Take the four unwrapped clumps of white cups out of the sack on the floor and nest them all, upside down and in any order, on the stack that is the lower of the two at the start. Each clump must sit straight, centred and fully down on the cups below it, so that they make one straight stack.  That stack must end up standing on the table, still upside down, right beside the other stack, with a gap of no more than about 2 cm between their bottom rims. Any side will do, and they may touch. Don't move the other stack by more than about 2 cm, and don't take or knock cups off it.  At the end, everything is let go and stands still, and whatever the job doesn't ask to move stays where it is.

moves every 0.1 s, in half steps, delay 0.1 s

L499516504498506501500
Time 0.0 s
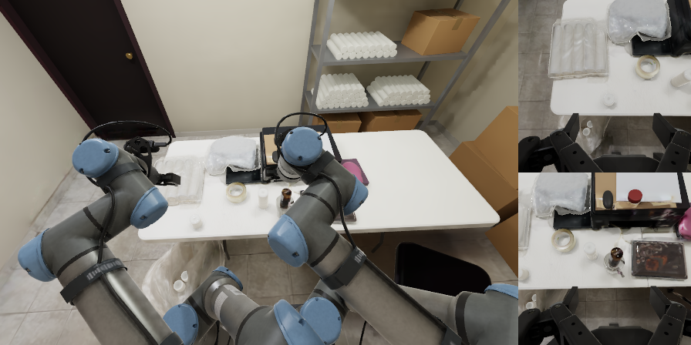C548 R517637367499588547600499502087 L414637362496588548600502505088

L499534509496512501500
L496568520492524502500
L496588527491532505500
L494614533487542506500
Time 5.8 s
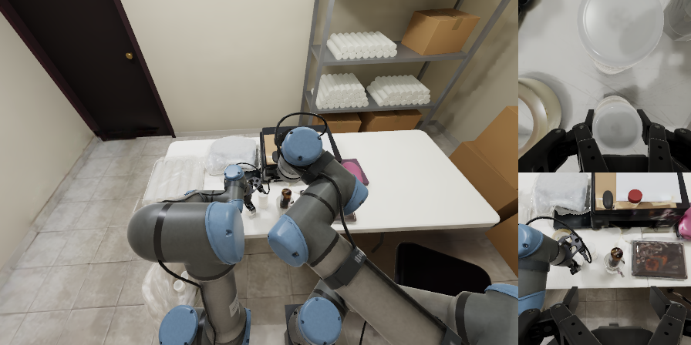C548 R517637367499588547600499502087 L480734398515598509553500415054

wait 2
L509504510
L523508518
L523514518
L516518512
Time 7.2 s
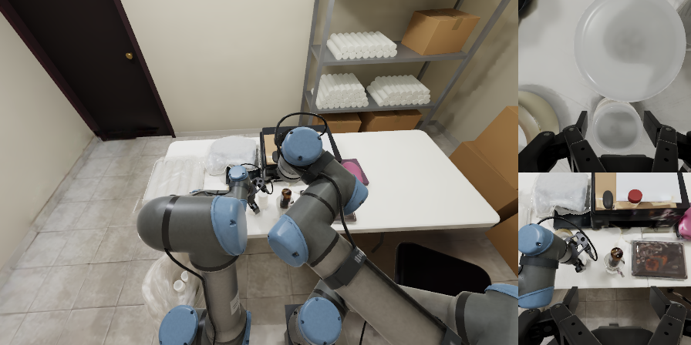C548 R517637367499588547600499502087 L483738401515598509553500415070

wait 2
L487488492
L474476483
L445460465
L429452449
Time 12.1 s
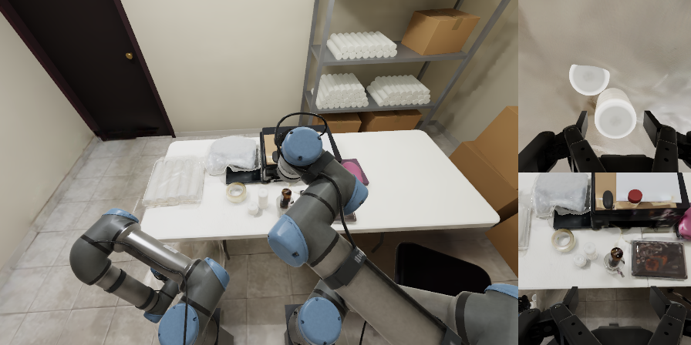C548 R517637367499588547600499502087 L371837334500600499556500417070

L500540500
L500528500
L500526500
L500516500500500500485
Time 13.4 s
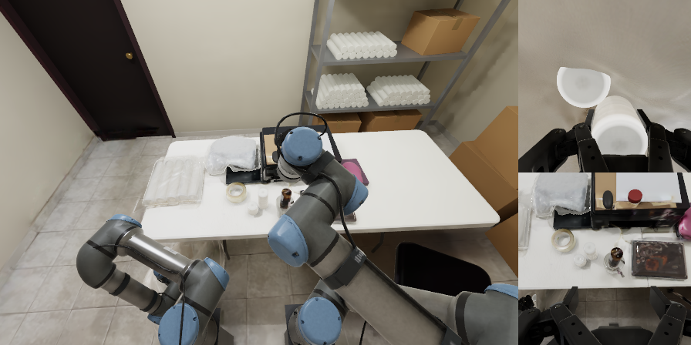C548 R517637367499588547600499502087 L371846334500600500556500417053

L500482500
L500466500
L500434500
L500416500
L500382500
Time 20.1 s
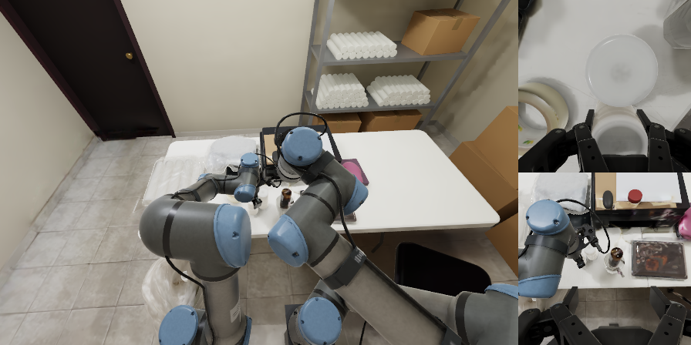C548 R517637367499588547600499502087 L483728401499600500554501416054

L500506500
L500506500
L499506498
L499508498
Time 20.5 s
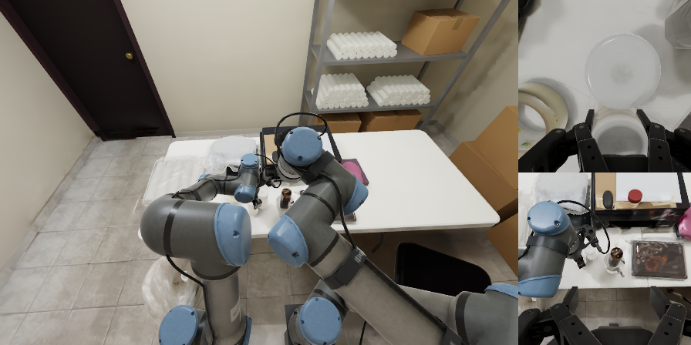C548 R517637367499588547600499502087 L483729401499600500554501416054

L500508500
L500506500
L500506500
L500506500
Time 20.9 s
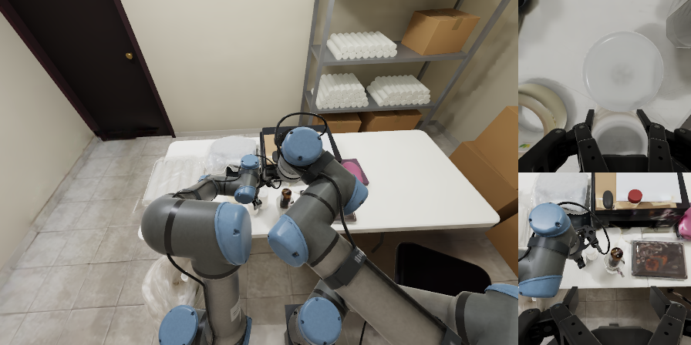C548 R517637367499588547600499502087 L483730401499600500554501416054

L500500500
hold
L499498498
L500496500
L501494502
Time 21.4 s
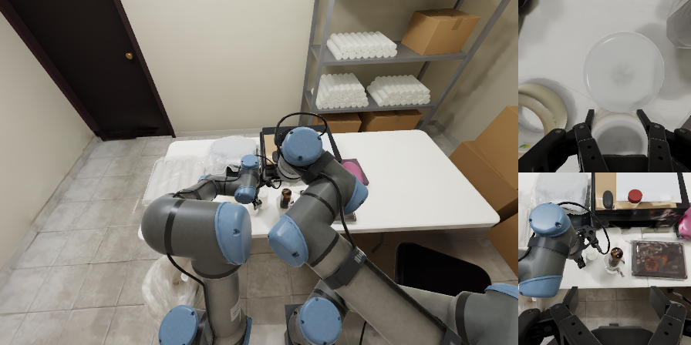C548 R517637367499588547600499502087 L483730401499600500554501416054

L501494502
L501496502
hold
hold
L500498500502500499514
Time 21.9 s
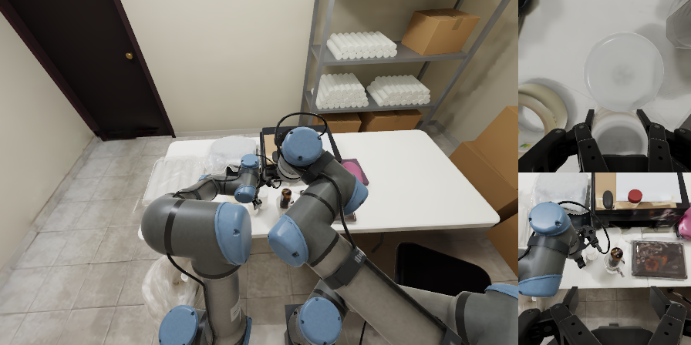C548 R517637367499588547600499502087 L483730401499600500554500416054

hold
L500498500500500500516
L500498500500500500508
L487488494
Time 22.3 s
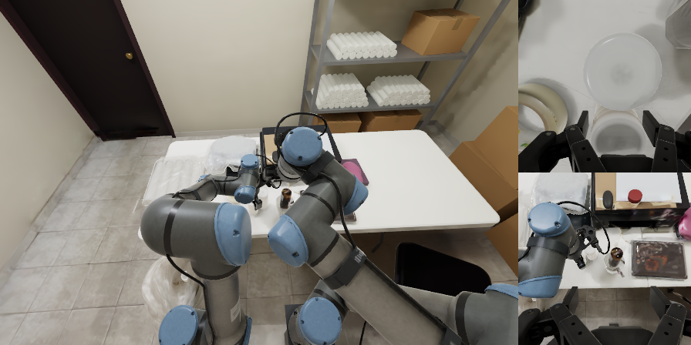C548 R517637367499588547600499502087 L483730401499600500554501416068

L474480483
L448462464
L433456450
L415460425
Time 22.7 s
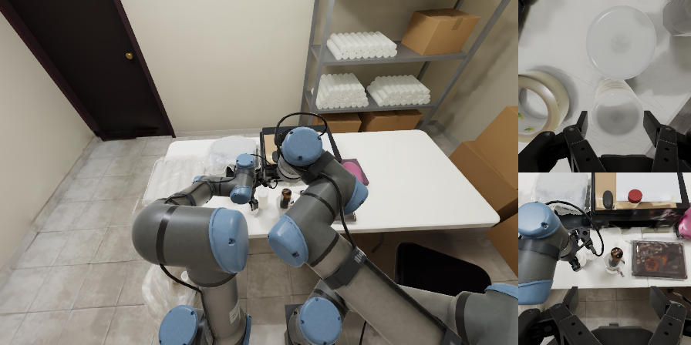C548 R517637367499588547600499502087 L477725397499600501554501416069

L407472408501502497500
L404486390
L404492390503504495500
L406496390
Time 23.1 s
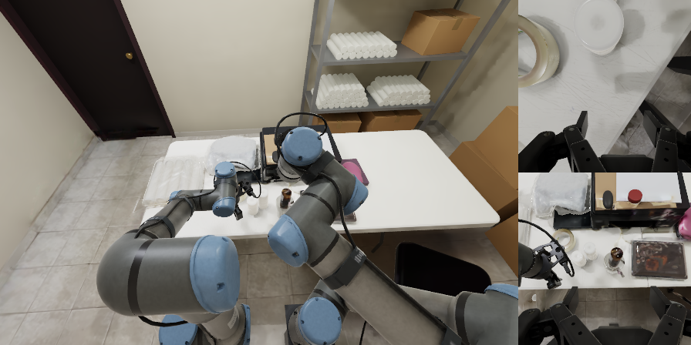C548 R517637367499588547600499502087 L461720380500600501553501415069

L406494390503504495500
L406498390
L404502390503504495500
L399518396501502496495
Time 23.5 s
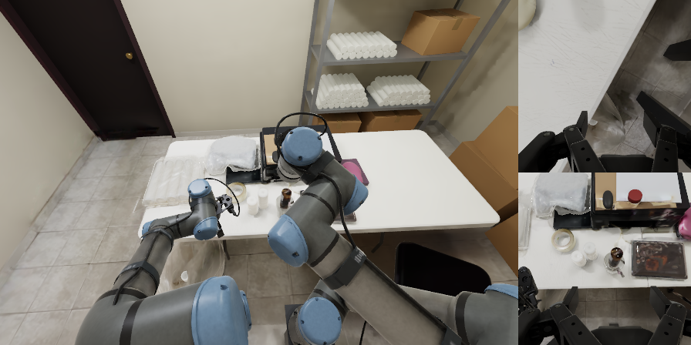C548 R517637367499588547600499502087 L443720360503600503551501414069

L397530401503504495495
L395554416503502495493
L396566426503504497500
L401588446503504495500
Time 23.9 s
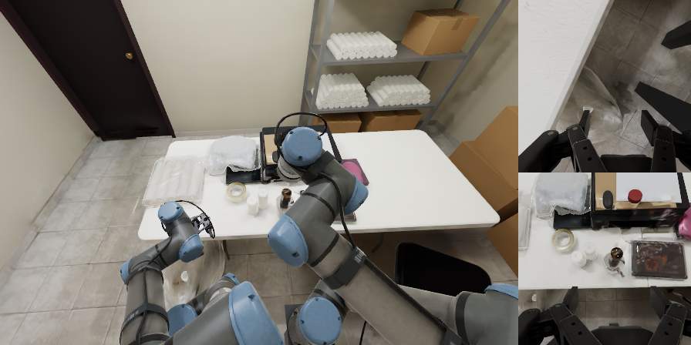C548 R517637367499588547600499502087 L424726343506600504549501413063

L404598457
L414614475501502496500
L420620486501502496500
L425626495503504495500
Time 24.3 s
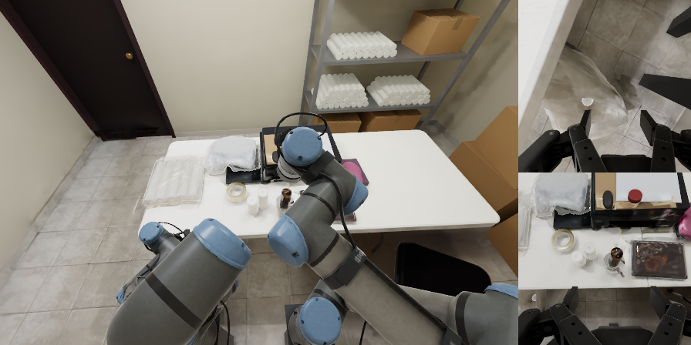C548 R517637367499588547600499502087 L406745336508600505548501412062

L427628501503504495500
L429628502
L428628504501502496500
L430628504501502496495
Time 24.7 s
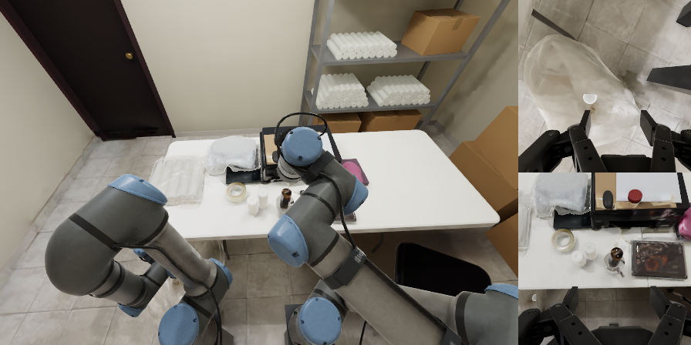C548 R517637367499588547600499502087 L393768336511599506546501411062

L430628506503504495495
L440632515501502496494
L449634525
L471632541
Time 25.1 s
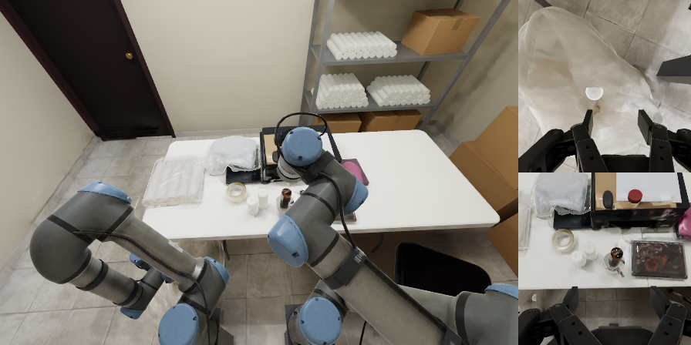C548 R517637367499588547600499502087 L380792338513599507544500410057

L487628550
L499606549
L501588542
L502554527
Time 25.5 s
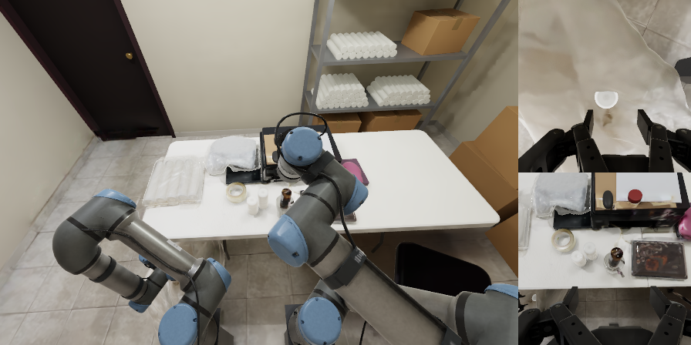C548 R517637367499588547600499502087 L377813346513599507545500410056

L502534518
L502512506
L501506502
hold
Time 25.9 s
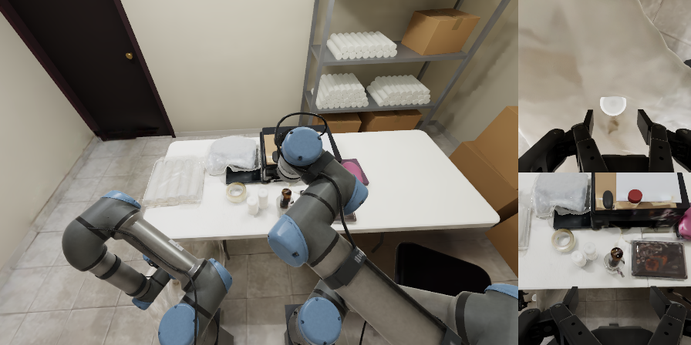C548 R517637367499588547600499502087 L377819349513599507545500410056

hold
L504518499501502497500
L504534499
L504556499503500495500
L504564499503500495500
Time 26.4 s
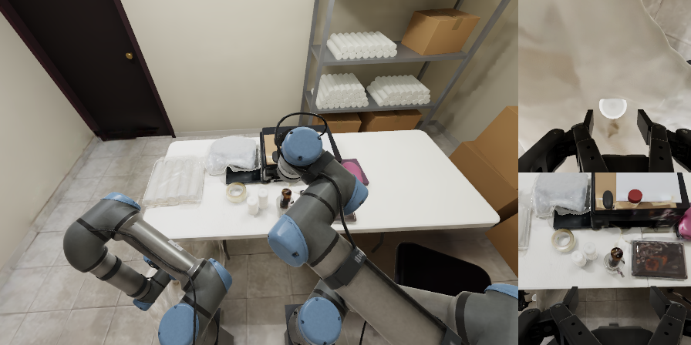C548 R517637367499588547600499502087 L377823349515599507544500410056

L504568499503500495500
L504564499501500496500
L502552499
L501542497
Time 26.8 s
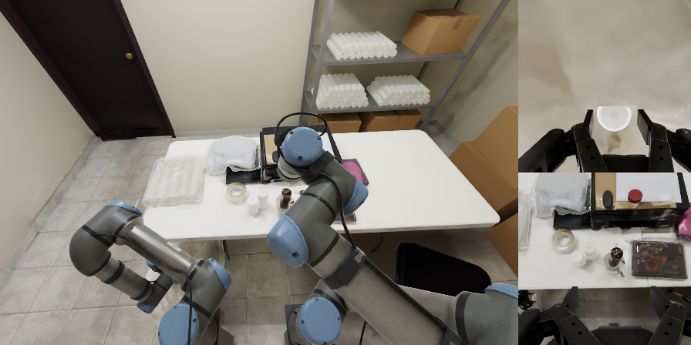C548 R517637367499588547600499502087 L378834349518598508544500410056

L501532497
L500528500
L500516500500500500490
L500506500500500500490
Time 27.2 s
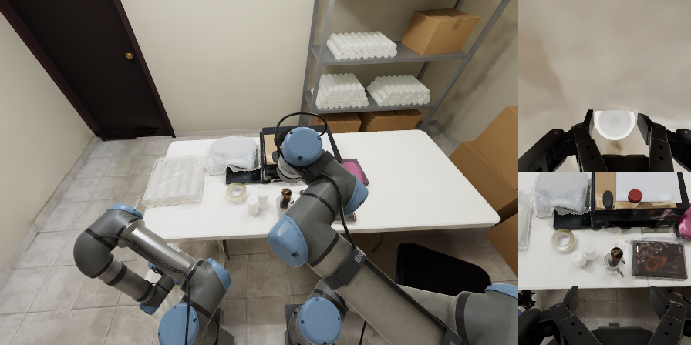C548 R517637367499588547600499502087 L378840349518598508544500410056

L502500499500500500474
L502500499500500500483
L502500499500500500484
L502500499500500500485
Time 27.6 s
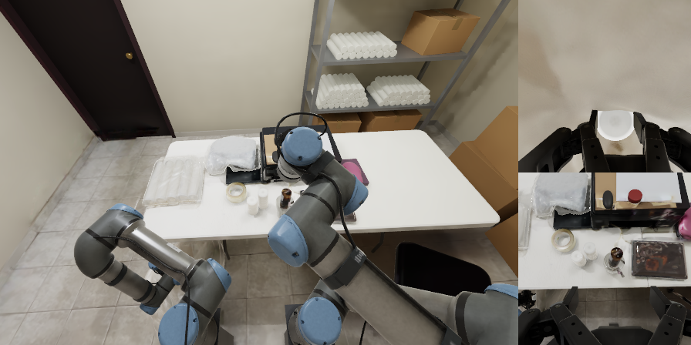C548 R517637367499588547600499502087 L378841349518598508544500410045

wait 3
L495500485
L491500471
L488500464
L490502470
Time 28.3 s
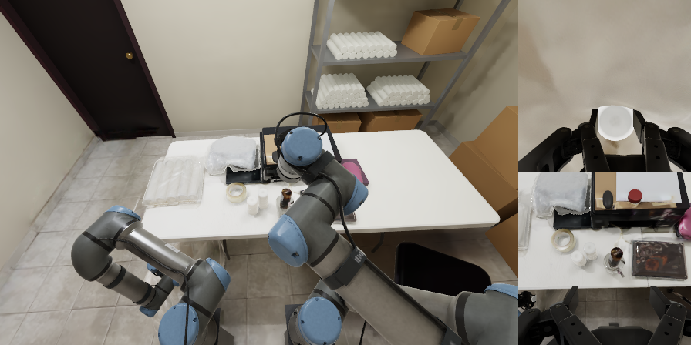C548 R517637367499588547600499502087 L377840346518598509544500410045

L494500483500500500514
L496500493500500500511
L499500498500500500521
L498500501500500500513
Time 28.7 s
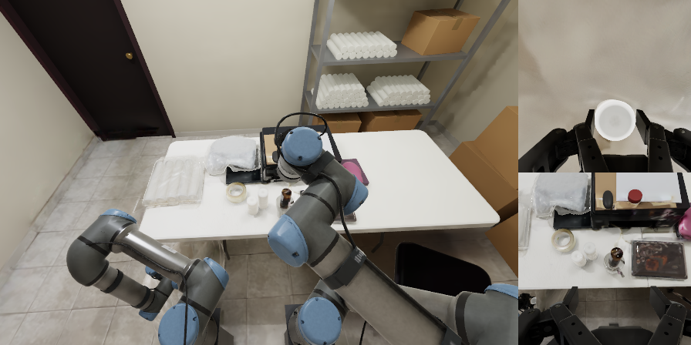C548 R517637367499588547600499502087 L376841343518598508544500410055

L498508501500500500509
L498518501
L500526500
L498528501
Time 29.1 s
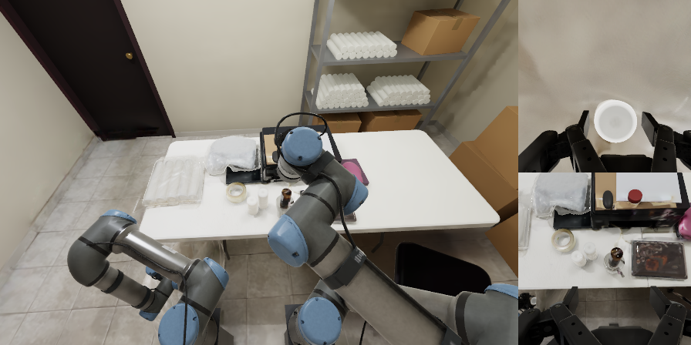C548 R517637367499588547600499502087 L376843343518598508544499410066

L498522501
L498518501
L500510500501500502489
L500506500501500502489
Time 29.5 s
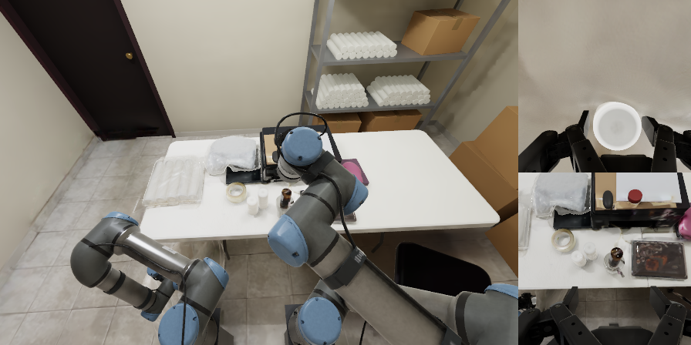C548 R517637367499588547600499502087 L376846343518598508544500410065

L500500500500500500475
L500500500500500500485
L500498500500500500486
L496498501501500502486
